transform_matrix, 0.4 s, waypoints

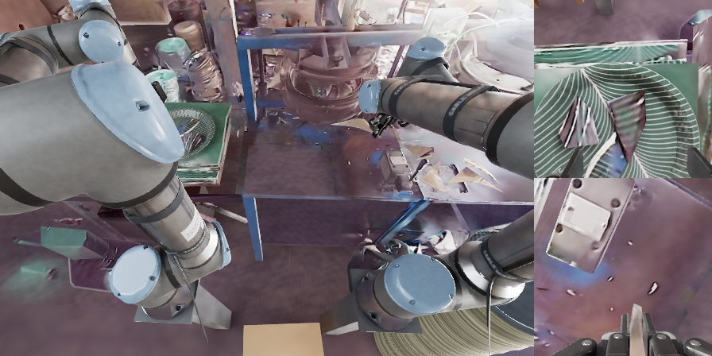R 512 -357 149, 9 4 -99, -46 89 0, 14. L 483 418 263, 0 -1 -100, 2 100 -1, 87. Camera -130 -6 760, 58 5 -81, 4 -100 -3
right matrix: -0.884 -0.459 0.092 0.512 -0.457 0.888 0.043 -0.357 -0.101 -0.004 -0.995 0.149; gripper: 0.014
left matrix: -1.000 0.019 -0.003 0.483 0.019 1.000 -0.006 0.418 0.003 -0.006 -1.000 0.263; gripper: 0.087

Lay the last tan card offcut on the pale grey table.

right matrix: -0.974 -0.204 0.099 0.544 -0.203 0.979 0.016 -0.536 -0.101 -0.004 -0.995 0.094; gripper: 0.000
left matrix: -1.000 0.019 -0.004 0.483 0.020 1.000 -0.006 0.418 0.003 -0.007 -1.000 0.263; gripper: 0.088
